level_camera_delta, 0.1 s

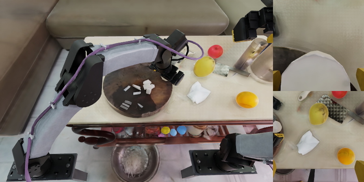R 343 244 362, -2 88 47, 100 1 2, 93. L 145 490 442, 32 88 35, 72 1 -69, 93. Camera 549, 0 82 58, 100 -1 0

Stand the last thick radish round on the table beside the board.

R500500500 L500500500500500500496
